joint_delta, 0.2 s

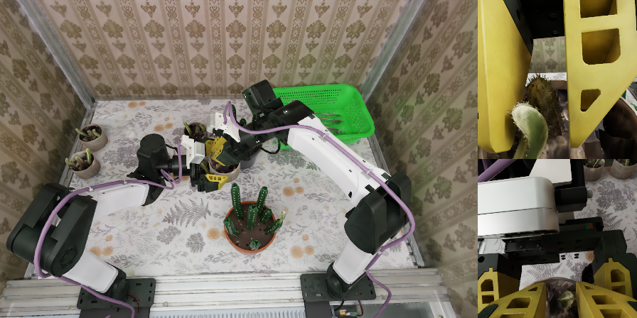R joints 33 101 95 -50 -45 -42, 294 27 262, -5 80 -59, 100 2 -5, 20. L joints -25 93 41 47 62 6, 286 9 221, 6 -100 -4, -100 -5 -2, 83. Camera -91 -12 840, 54 -3 -84, -3 -100 2

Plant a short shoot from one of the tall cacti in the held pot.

R479495547447487475501 L500500500500500500489
